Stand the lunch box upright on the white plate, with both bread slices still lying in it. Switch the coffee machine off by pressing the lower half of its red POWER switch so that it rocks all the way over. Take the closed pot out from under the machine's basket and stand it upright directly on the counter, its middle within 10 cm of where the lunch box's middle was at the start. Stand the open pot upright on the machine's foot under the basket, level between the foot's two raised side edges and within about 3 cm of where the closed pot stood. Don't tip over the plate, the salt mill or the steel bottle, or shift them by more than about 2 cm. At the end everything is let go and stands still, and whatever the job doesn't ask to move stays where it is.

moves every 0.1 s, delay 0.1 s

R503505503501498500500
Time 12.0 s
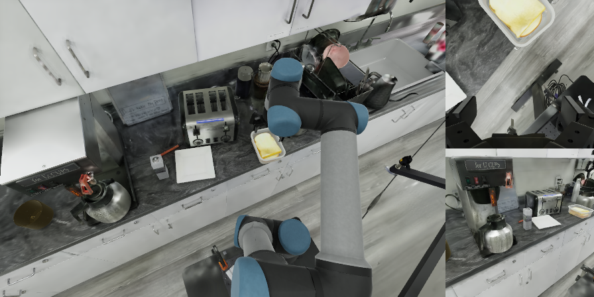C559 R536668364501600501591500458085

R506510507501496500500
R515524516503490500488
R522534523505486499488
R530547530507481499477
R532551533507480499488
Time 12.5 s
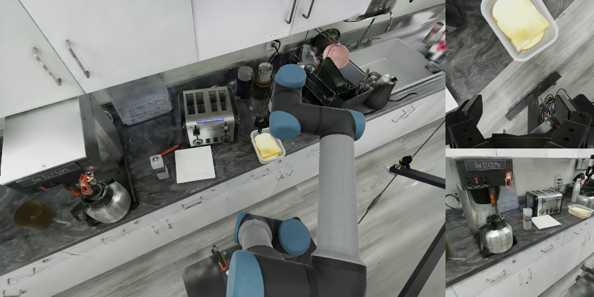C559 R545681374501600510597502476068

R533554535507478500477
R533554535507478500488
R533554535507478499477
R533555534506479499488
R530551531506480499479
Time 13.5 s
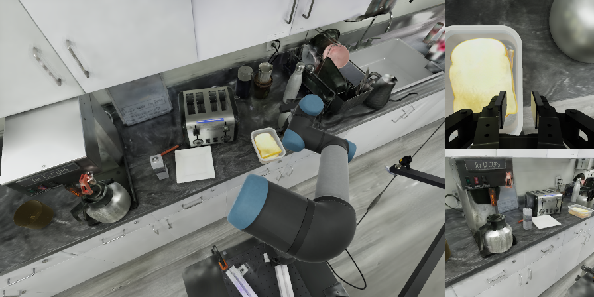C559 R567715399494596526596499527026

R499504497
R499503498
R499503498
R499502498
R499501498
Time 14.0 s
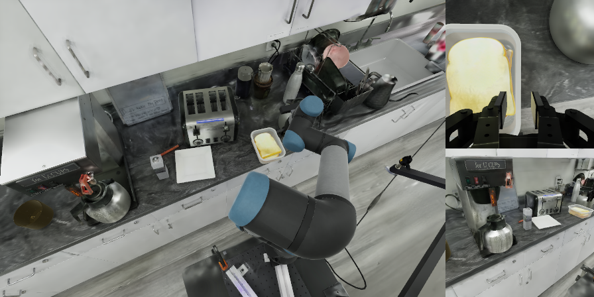C559 R567716398493597525596499527026

R500501499
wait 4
R499506501
R499512503
R498525507
R498533509
R497532508
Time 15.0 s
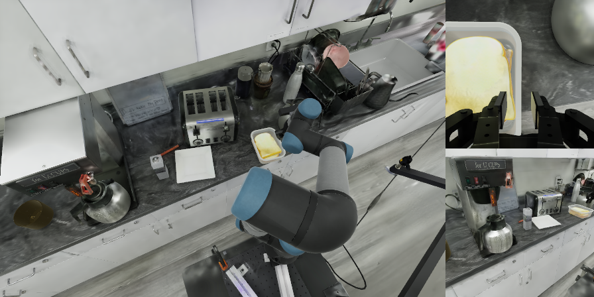C559 R566725401493596525596500527026

R498526506
R498518505
R499516504
R499510503
R499507502
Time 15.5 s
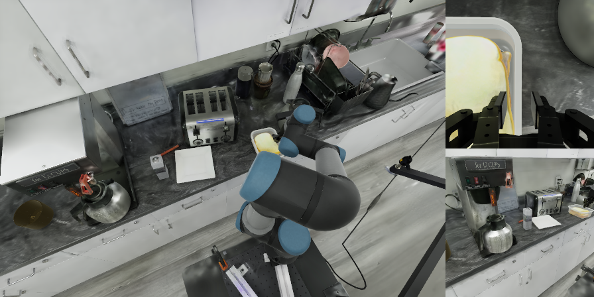C559 R566732402493596525596500527026

R499503501500500500474
R499502500500500500474
R499501500500500500474
R499501500500500500489
R499501500500500500492
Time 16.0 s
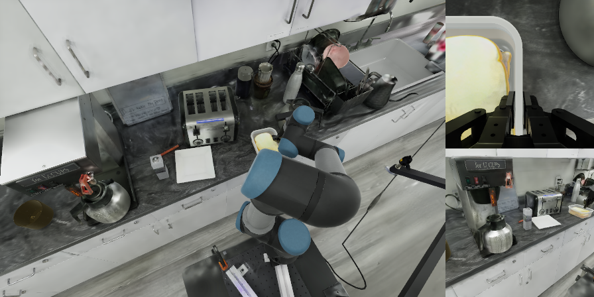C559 R566732403493596525596500527008

R500501500500500500492
R498495500499500500492
R497489499
R488480494
R480475490
R461477477
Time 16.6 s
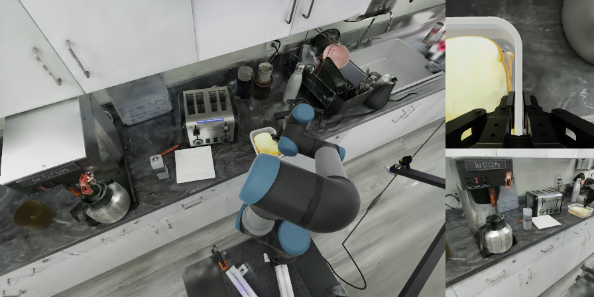C559 R562727400493597524596500527008

R447483467501499500493
R436488459
R435489460501498500493
R435491464
R435492468
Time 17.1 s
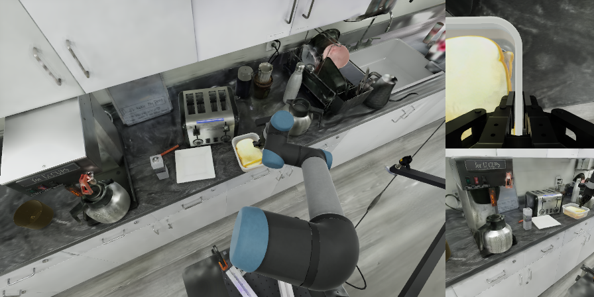C559 R533722383492597525596500529008

R434494475500501500493
R434495480500502500493
R435496489500503500493
R435496495501504500493
R435497502501505500493
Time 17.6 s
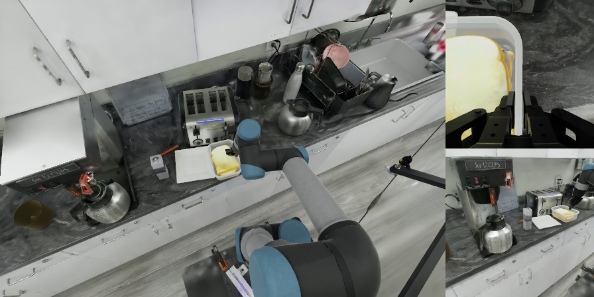C559 R506720375493597525597500526008

R435498504501505500493
R438498506500504500493
R441497505500504500493
R457497505500503500493
R471497503501503500493
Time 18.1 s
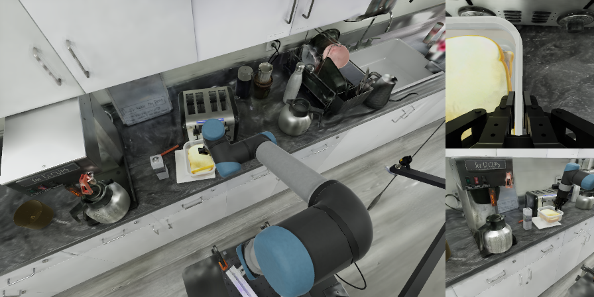C559 R480720376496597525598500519008

R488498502
R494498502
R499498502
R499498502
R499497502
R499497502
R499498501
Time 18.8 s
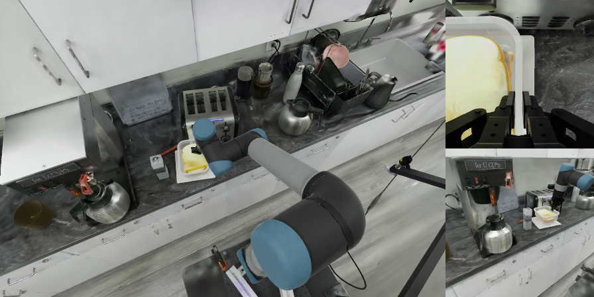C559 R477720376496597526598500518008

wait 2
R500503500
R500507500
R500515499
R500521499
R500521498
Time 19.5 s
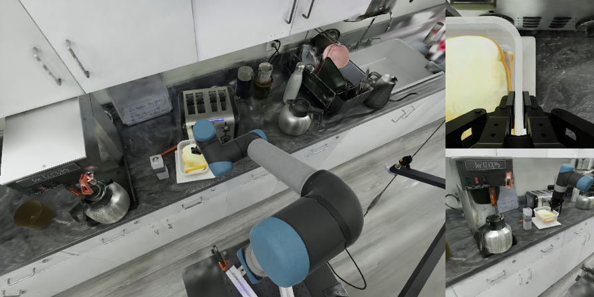C559 R476724377496596526598500517008

R501517498
R501511498
R501508498
R501506498499499500519
R501505498499499500519
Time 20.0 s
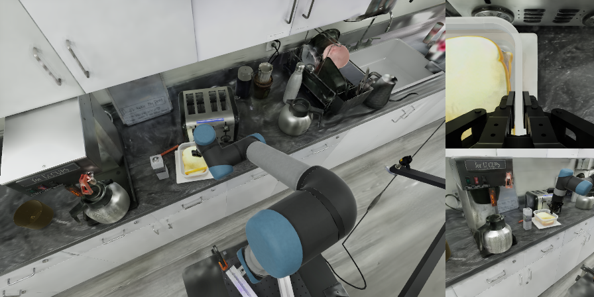C559 R476728377495596526598500518012

R501504498499499500519
R501504498499500499510
R501503498
R501502499
hold
